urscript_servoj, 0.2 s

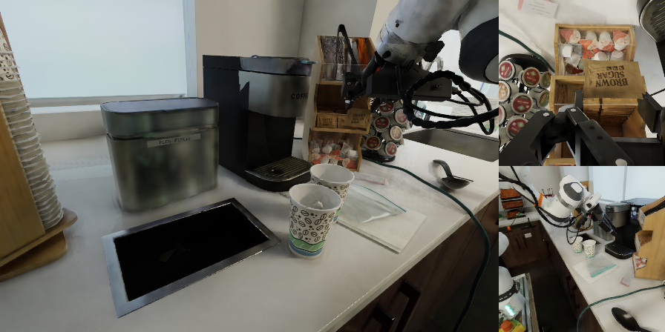R joints -29 -11 24 -137 -54 156 80, 588 -85 227, 52 -44 -73, 65 76 0, 58. Camera 257 490 321, 73 -54 -41, -57 -82 5
servoj([-0.5068, -0.1914, 0.4114, -2.3958, -0.9460, 2.7251, 1.3996])
rq_move(88)

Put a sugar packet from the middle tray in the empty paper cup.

servoj([-0.4346, -0.2357, 0.4126, -2.4332, -0.8402, 2.6920, 1.3300])
rq_move(116)
